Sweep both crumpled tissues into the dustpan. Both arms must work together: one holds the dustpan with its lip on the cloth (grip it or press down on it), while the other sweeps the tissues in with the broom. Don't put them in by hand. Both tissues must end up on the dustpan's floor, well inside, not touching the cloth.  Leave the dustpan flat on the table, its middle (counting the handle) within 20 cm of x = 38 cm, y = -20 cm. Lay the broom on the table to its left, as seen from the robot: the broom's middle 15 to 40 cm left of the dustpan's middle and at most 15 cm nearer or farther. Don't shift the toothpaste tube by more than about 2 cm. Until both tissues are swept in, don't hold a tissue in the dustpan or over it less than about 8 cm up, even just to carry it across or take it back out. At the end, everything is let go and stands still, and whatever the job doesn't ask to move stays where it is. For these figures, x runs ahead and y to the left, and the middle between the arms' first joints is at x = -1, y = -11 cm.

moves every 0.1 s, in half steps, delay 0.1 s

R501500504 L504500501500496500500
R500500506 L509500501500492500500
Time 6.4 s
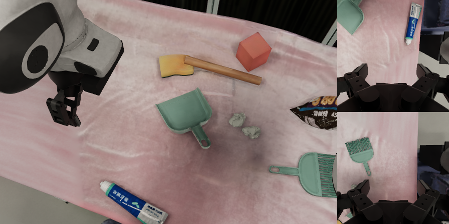C562 R575641280497600499463498407085e532556171 L459640325501600497465498406085e414556217

R500504523500494500500 L529500505499468498500
R501506540500490500500 L549502508499446498500
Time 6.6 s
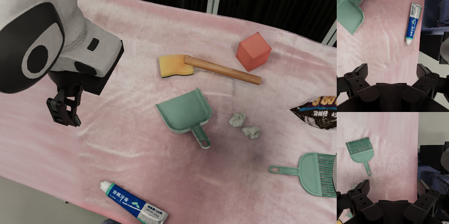C562 R575641280497600499463498407085e532556172 L459640325501600498467498406085e414556217

R501536563499486498491 L579512514501420496491
R502564582497482499491 L597526521498402494491
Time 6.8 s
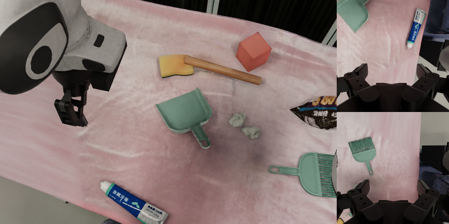C562 R575641282498600501464500407084e532555172 L462640325502600499480499402084e415556217

R502614595494478500492 L607556526498390494492
R502652601492476501500 L610582529496384495500
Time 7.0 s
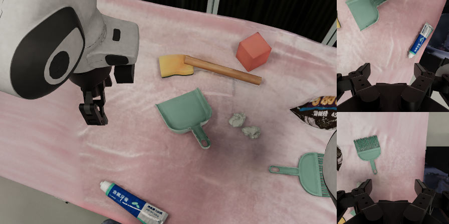C562 R575644287500600503468503405076e534553177 L470641326505600501505501400076e418555218

R503680603491476503500 L611608531496382495500
R504694601491478503500 L610624529495382493500
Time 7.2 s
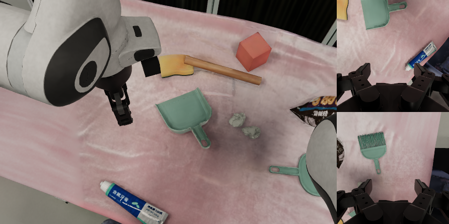C562 R575653295500600503473503404076e538550186 L478645328505600504535502406076e423553221

R504698596492478501500 L609634525497382492500
R504696594494478500500 L608636523497382492500
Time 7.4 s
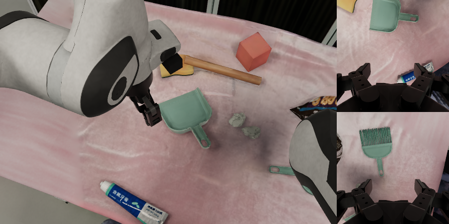C562 R576667301500600503478503402076e543548200 L486653330505600507561502421076e429551227

R504690583494480500500 L601628521498386494500
R504636558494486500500 L577596515498416494500
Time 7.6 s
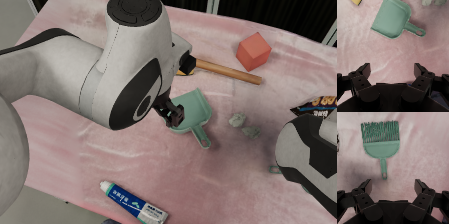C562 R576680307500600502483502402076e548548215 L493662332504599510582502443076e435549234

R505634549494488500500 L572586519499424496500
R504588535496492499500 L558562520499440496500
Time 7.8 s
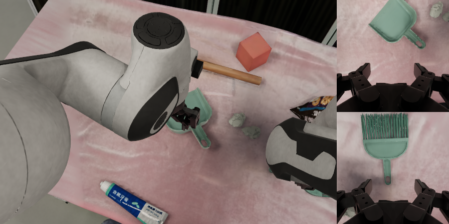C562 R576691311500600501485501401076e551550227 L499670332503599511593501463076e439548241

R503584527497492499500 L560566521499438498500
R500558517 L559562517499444496500
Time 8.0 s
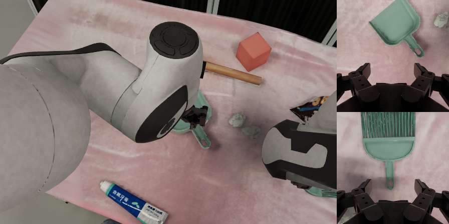C562 R576698313500600501487501401076e554553234 L503674333502599512598501478076e442548247

R500568513 L564568518499440496500
R499552509 L567568515496444495500
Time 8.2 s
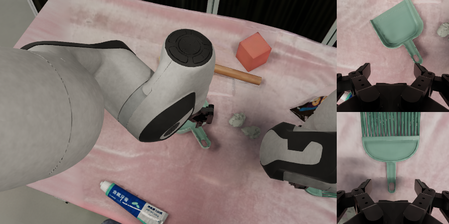C562 R576702314500600500487500401076e555555238 L506678334499599514600502493076e443548254

R501550508 L571580515496440495500
R501538508 L562572512495452493500
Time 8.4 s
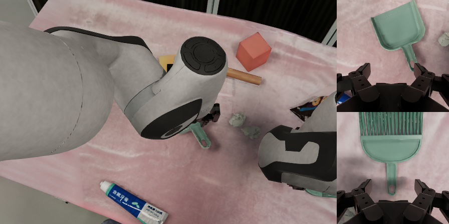C562 R576704314500600500488500401076e556556241 L509681335496599516600502508076e443549262

R501536508 L569592509494444494500
R501532508 L556602508494452496500
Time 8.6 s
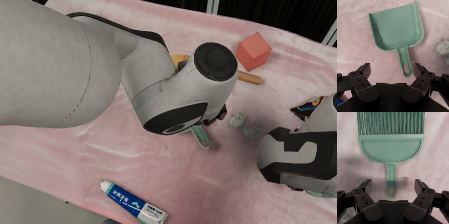C562 R576706314500600500488500401076e556557242 L513686336496599516598501521076e443551272

R500530506 L546610505495462498500
R502526506 L532600501494478500500
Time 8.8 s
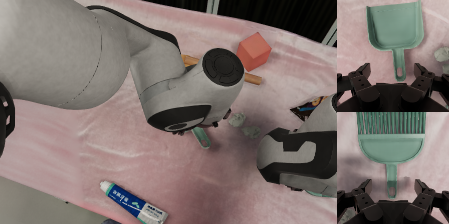C562 R576707314500600500488500401076e556557243 L517692337496599516595499532076e445554280

R502522506 L520582502494488500500
R502520506 L514558504497494499500
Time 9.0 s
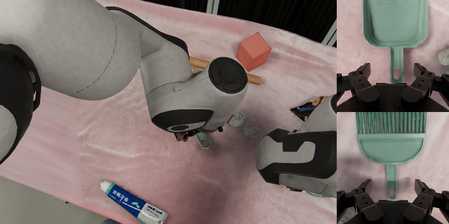C562 R576708314500600500488500401076e556557243 L518699336494599514593500537076e447558287

R502518506 L511540507
R502518506 L510524505
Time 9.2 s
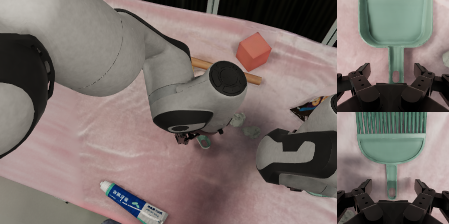C562 R576708314500600500488500401076e557558244 L519702337494599512592501538076e448560291

R502516506 L510518503e520508503
R501514504 L511514500e520506502
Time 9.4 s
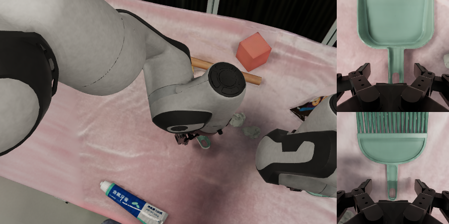C562 R576709314500600500489500401076e557558245 L519703337494599512592500539076e448561292

R503508501 L510512499
L509510497
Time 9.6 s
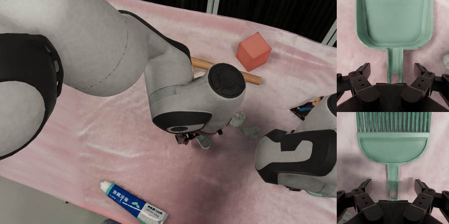C562 R576710315500600500489500401076e557559246 L519704337495599513592500538076e449561291

L508508497
R500494500 L506506500
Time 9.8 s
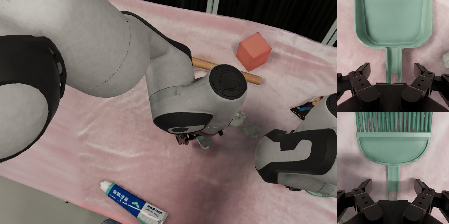C562 R576711315500600499489499401076e557559247 L519704337494599513592500538076e450561291

R500494500 L504506499
R499494498 L504506499
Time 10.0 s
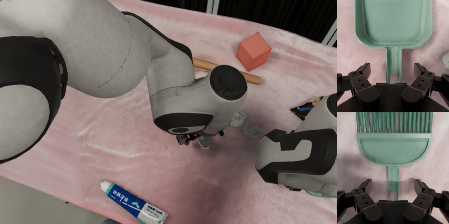C562 R576711315500600499489500401076e557559247 L520704337495599514592500539076e450561291

R499494498 L504506499
R499496496 L502506499
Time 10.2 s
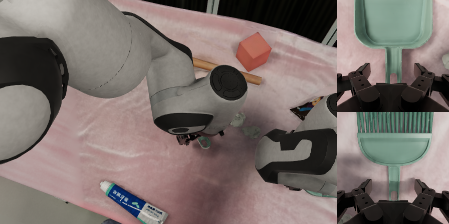C562 R576711315500600500489500401076e557559247 L520704337495599514592500539076e450561291

R499496496 L502504499
R499496496
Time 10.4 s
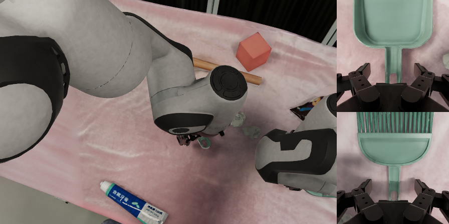C562 R576711315500600500489500401076e557559247 L520705337495599513592500539076e450562292

R499496496
R499496496
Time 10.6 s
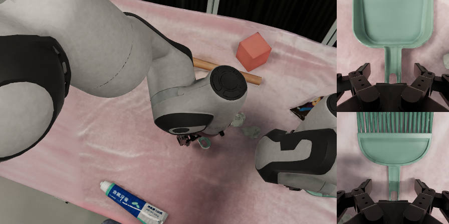C562 R576711315500600500489500401076e557559247 L520705337495599513592500539076e451562292

R499496496
R499496496
R499496496
R499496496
R499496496
R499496496
R499496496
R499498496
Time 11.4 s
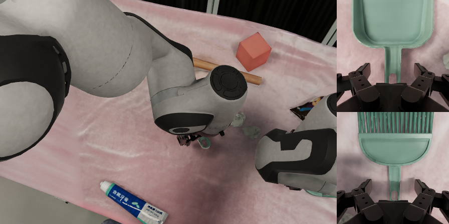C562 R576711315500600500489500401076e557559246 L520705337495599513592500540076e451562292

R498498494
R498500494
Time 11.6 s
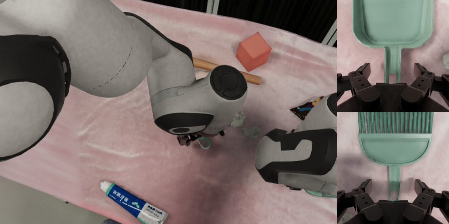C562 R576710315500600500489500401076e557559246 L520705337495599513592500540076e451562292

hold
hold
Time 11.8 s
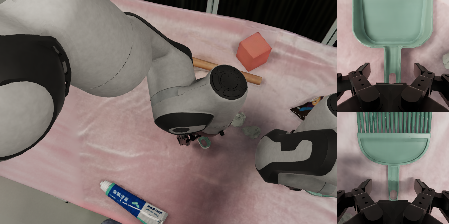C562 R576710315500600500489500401076e557559246 L520705337495599513592500540076e451562292

hold
hold
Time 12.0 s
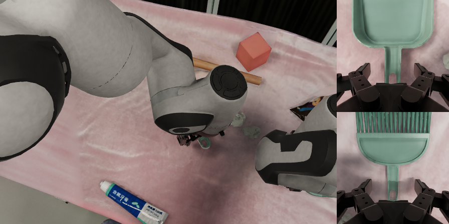C562 R576710314500600500489500401076e557559246 L520705337495599513592500540076e451562292

hold
R501500502500502500460 L500498500500500500460
R501500502500502500460 L500498500500500500460
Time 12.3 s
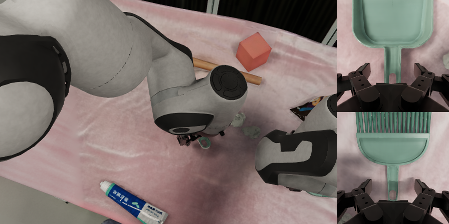C562 R576710314500600500489500401075e557559246 L520705337495599513592500540075e451562292

R501500502500502500460 L498498501500500500460
R501500502500500500460 L498498501500500500460
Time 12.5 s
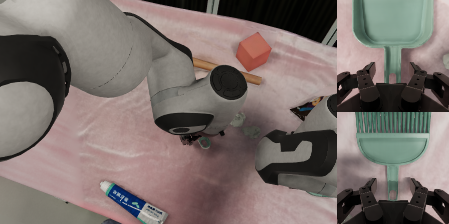C562 R576710314500600500489500401052e557559246 L520705337495599513592500540051e451562292

R501500502500500500460 L498498501500500500460
R501500502500500500467 L498498501500500500467
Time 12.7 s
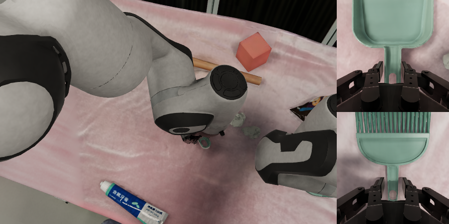C562 R576710314500600500489500401026e557559246 L520705337495599513592500540030e451562292

R501500502500500500481 L498498501500500500472
R500502500500500500481 L498498501500500500472
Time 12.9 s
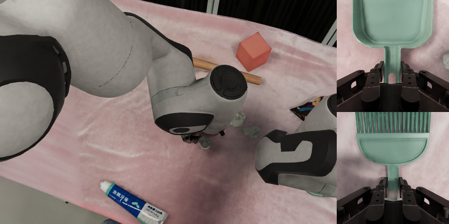C562 R576710315500600500489500401019e557559246 L520705337495599513592500540028e451562292

R500502500500500500481 L498498501500500500472
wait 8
R500498500 L497488499
R500496500 L499476498
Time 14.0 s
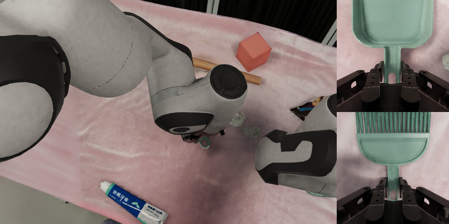C562 R576710315500600500489500401019e557559246 L520705337495599513592499540028e450562292

R501468502 L497436499501504502490
R501438502 L493402498501506502490
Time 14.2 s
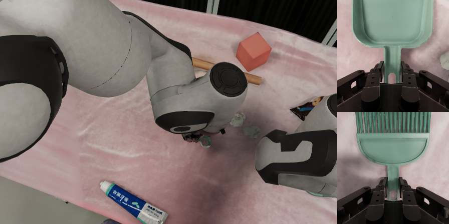C562 R576710314500600500489500401019e557559245 L521703337496599512592499540028e450561291

R498398507501500510490 L483380506501524504490
R496366514502502518490 L471374514504540505490
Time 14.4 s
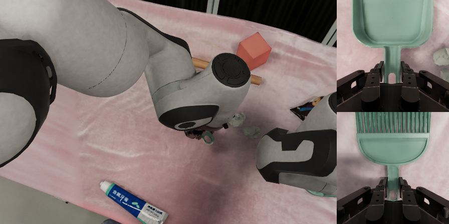C562 R576707314500600499489499401019e556557243 L522697338497599510592499538028e448558287

R495358527507502538490 L457404524504566505490
R493362539511502554490 L449440531502586506490
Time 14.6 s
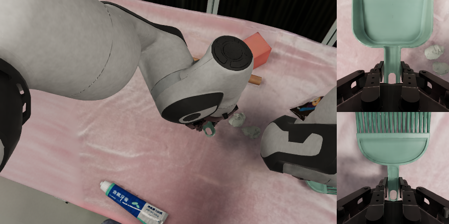C562 R575699315496600498487498401019e555554237 L522687339499599511596498527028e445554280

R495376551514502569490 L447472536499602504490
R495392559517504577490 L453494536497604503490
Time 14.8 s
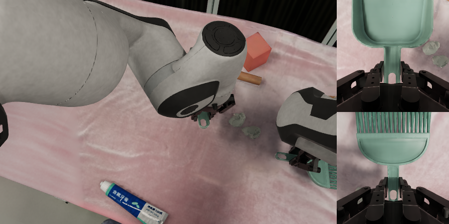C562 R574688316482598500485498401019e554552231 L518681342500599512600499504028e444552274

R499432551514502557490 L471502525496578501490
R501440557516502558490 L476502528498582501490
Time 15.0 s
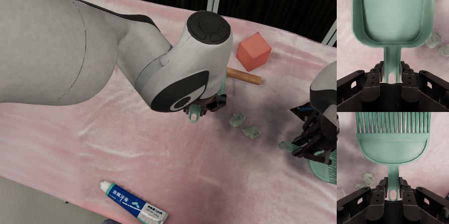C562 R574679319465593503484497401019e555551229 L514681345502599510598500478028e442551273

R495444563516502564490 L478500529498592501490
R490442574519502578490 L477498536496606499490
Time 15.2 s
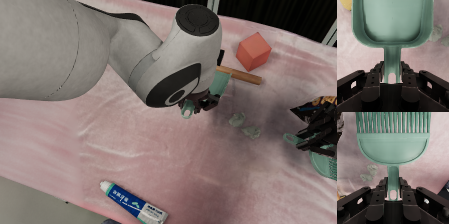C562 R573674321453588506482498402019e557551229 L512681347503600509591501458028e441551274

R502442582521504582490 L472496542496612501490
R510452588524506585490 L472494548496614501490e492508526
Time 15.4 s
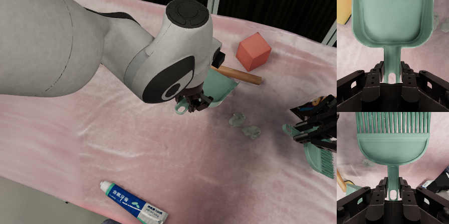C562 R571668323437577509481497402019e560553231 L509680349505600507576501435028e440551274

R512460589526506584490 L474494547495614504490e492510532
R511470590528506585490 L479496548495614504490
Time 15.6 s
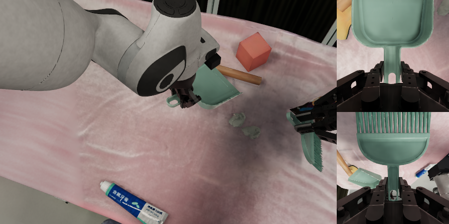C562 R570663327423562514480496402019e565556236 L505680353506600506553502415028e440551275

R510478588528508585490 L483500547495614504490
R509490586528508579490 L488516543493602505490
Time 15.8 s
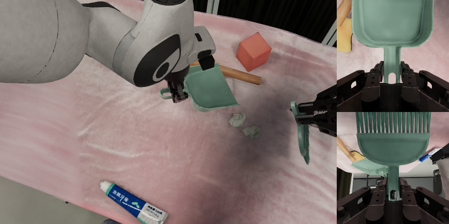C562 R570660331412544518478496402019e571560241 L502678356505600504525503403028e439552275

R510498581529508575490 L489532540492590503490
R511518568525506559490 L495560534494564502490
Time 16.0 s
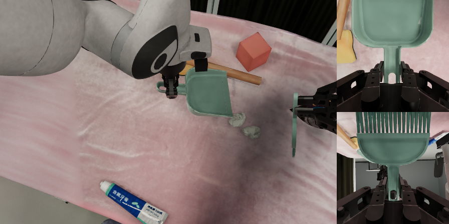C562 R569659335406525521477495403019e578566246 L500678358505600502498502400028e438552277

R514534559524506544490 L497584529494542502490
R517552547521506529490 L503602520496522501490
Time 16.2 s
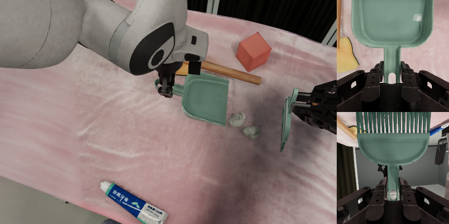C562 R569661338403512522477495403019e583573251 L499680360504600501482501402028e437553280

R518562538517506517490 L510612518497512499490
R518556532515506512490 L516604516497506499490
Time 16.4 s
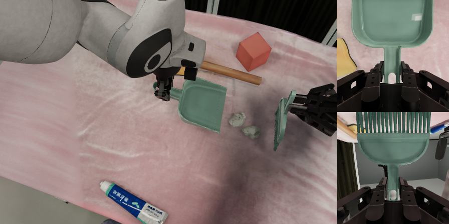C562 R569666340403506522477495403019e587578254 L498686360503600500476501403028e436555286

R517548530516506509490 L517592513
R517534530515506507490 L518570515
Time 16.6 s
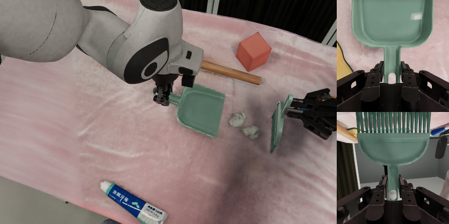C562 R569671340403504522478495403019e589582256 L498693360504600499474500403028e436558291

R516522528515506505490 L516550516
R516512528515506505490 L514534516
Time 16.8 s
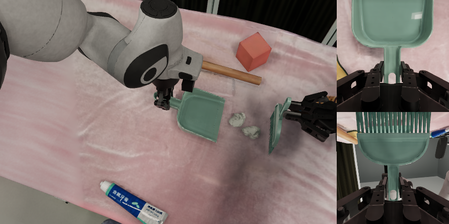C562 R569673340403503522478495403019e590584257 L498698360505600497474499404028e436560294

R516506526514506504490 L512526517
R516502526512506504490 L512522515
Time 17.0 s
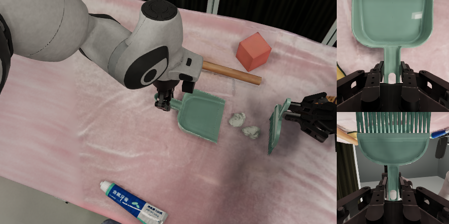C562 R569674340403503522478495403019e590585257 L498699360505600497473499404028e436561296

R515500524512506504490 L510520516
R515500524512506504490 L510520516
